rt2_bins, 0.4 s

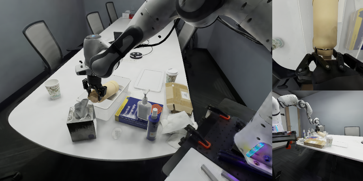R 718 213 107, 11 5 -99, -93 -35 -12, 65. Camera 91 543 641, 56 -59 -58, -71 -70 3

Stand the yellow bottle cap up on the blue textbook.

0 128 108 170 123 138 128 185
